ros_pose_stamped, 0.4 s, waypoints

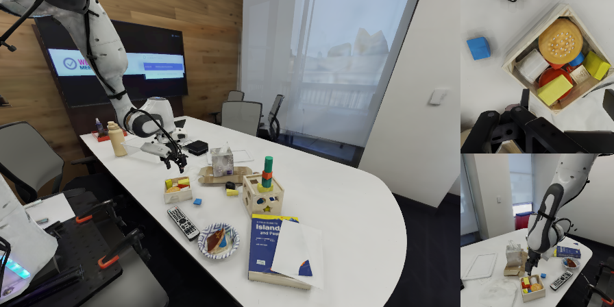R 514 147 152, 10 4 -99, -22 97 2, 78. Camera 114 -529 591, 70 57 -43, 63 -77 -1
pose: {position: {x: 0.5137, y: 0.1470, z: 0.1520}, orientation: {x: -0.112, y: 0.992, z: 0.017, w: 0.051}}
gripper: {position: 0.0777}

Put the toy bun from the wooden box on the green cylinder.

pose: {position: {x: 0.5054, y: 0.1550, z: 0.0801}, orientation: {x: -0.092, y: 0.996, z: 0.000, w: -0.004}}
gripper: {position: 0.0781}
